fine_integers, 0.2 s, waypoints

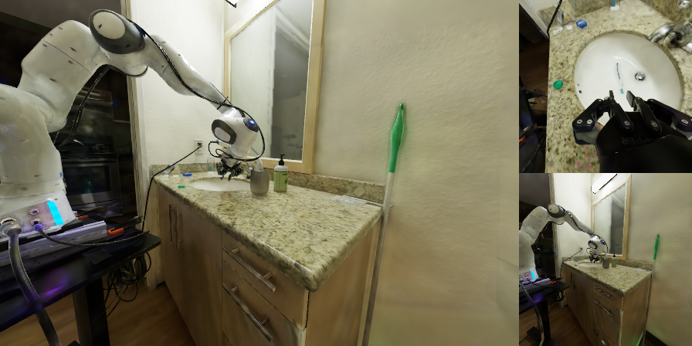R 528 -303 48, 36 59 -72, 75 -65 -15, 36. Camera -176 -797 202, 91 39 -14, 40 -92 3
52789,-30286,4839,-23677,-9973,-8405,3629

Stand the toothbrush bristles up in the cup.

57964,-26032,-1001,-23702,-11071,-7834,3725
